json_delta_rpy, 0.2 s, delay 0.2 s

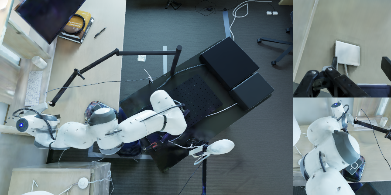R 622 -439 75, -8 -27 -96, -96 29 -1, 74. Camera 197 93 1291, -16 -23 -96, -83 56 0

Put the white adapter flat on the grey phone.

{"arm": {"position": {"x": 0.2, "y": -0.3, "z": -0.1}, "rotation": {"roll": 0.2, "pitch": 0.0, "yaw": 0.0}}}
